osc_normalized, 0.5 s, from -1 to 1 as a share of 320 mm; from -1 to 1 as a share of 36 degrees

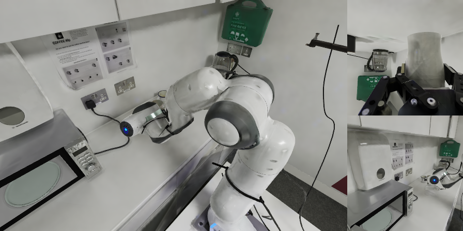R 580 -107 158, 44 -80 -41, 87 49 -2, 68. Camera -16 332 770, 54 -51 -67, -70 -72 -1

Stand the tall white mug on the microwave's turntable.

[-0.055, 0.179, 0.002, 0.000, 0.000, 0.091, 0.37]
